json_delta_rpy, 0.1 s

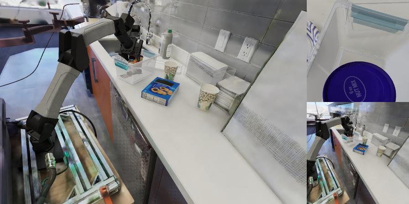R 445 355 113, 56 42 -71, 70 -69 14, 71. Camera 195 -512 455, 36 74 -57, 93 -36 11

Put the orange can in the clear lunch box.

{"arm": {"position": {"x": 0.6, "y": 0.2, "z": -0.3}, "grip": 0.41}}
